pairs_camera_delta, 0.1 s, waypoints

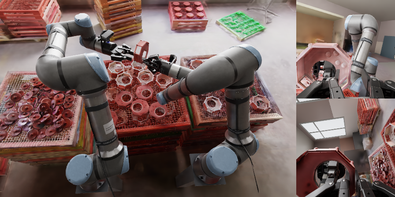R -26 -222 934, -90 -37 23, -6 63 78, 14. L -86 -228 867, 90 36 -23, -42 69 -59, 47. Camera 954, 0 -53 -85

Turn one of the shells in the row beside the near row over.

R: position x=+0 y=+1 z=-1 rotation rx=+0.0 ry=-0.1 rz=-0.2 grip=-14 | L: position x=+18 y=+5 z=-3 rotation rx=+0.0 ry=-0.2 rz=+0.0 grip=-41
